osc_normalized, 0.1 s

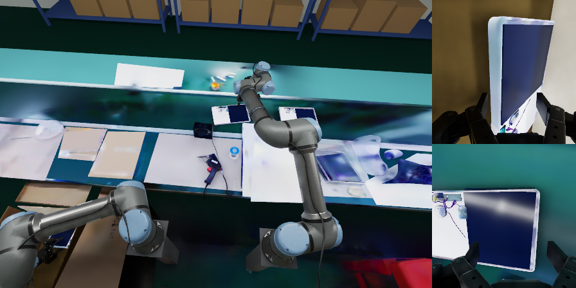R 850 -150 62, -5 23 -97, 20 -95 -23, 88. L -10 955 -387, 67 -17 -73, 74 4 67, 66. Camera -186 -10 1079, 57 2 -82, 7 -100 2

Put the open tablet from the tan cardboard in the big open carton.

[0.000, 0.000, 0.000, 0.000, 0.000, 0.000, -1.00, -0.029, -0.004, 0.005, -0.002, 0.013, 0.000, -0.64]
